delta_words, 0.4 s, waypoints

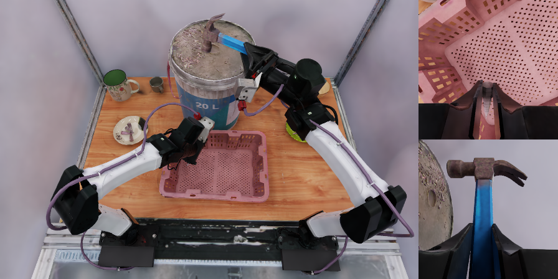R 85 479 559, -78 -14 61, 17 -99 -1, 25. L -68 832 437, 31 79 52, 82 5 -57, 14. Camera 968, -2 86 51, 100 2 0

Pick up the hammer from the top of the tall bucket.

R left 1 down 4 away 2 tipnear 1 close 25 L right 19 up 32 away 14 tipaway 5 ccw 1 tipright 7 open 18
